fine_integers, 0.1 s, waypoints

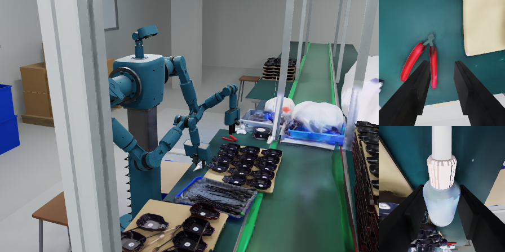R 311 70 34, 6 34 -94, -98 18 0, 32. L 379 533 74, 1 1 -100, -25 -97 -1, 27. Camera 850 -1618 913, -32 88 -34, 94 34 0
31064,7035,3424,-18301,21981,3264,3205,37916,53325,7367,-31042,3901,-64,2682

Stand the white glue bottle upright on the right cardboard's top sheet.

31776,5575,6883,-18755,21040,3227,2097,37243,54101,6469,-31014,3891,11,2654
